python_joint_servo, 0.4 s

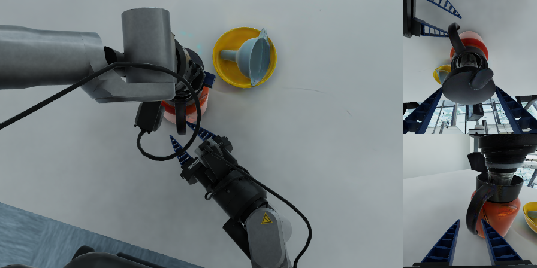R joints -5 -19 22 -94 96 -35 12, 377 40 96, 49 83 -29, 86 -51 0, 42. L joints 57 177 64 -92 -73 -49 25, 467 72 230, 25 -2 -97, 5 100 -1, 96. Camera 198 -64 1104, 19 6 -98, 32 -95 0
right.servo_j([-0.085, -0.326, 0.387, -1.647, 1.673, -0.618, 0.217])
right.gripper.move(0.042)
left.servo_j([1.003, 3.086, 1.124, -1.605, -1.274, -0.863, 0.440])
left.gripper.move(0.096)

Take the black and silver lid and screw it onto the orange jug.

right.servo_j([-0.101, -0.342, 0.409, -1.638, 1.650, -0.599, 0.212])
right.gripper.move(0.000)
left.servo_j([1.108, 3.110, 1.163, -1.595, -1.392, -0.857, 0.376])
left.gripper.move(0.085)
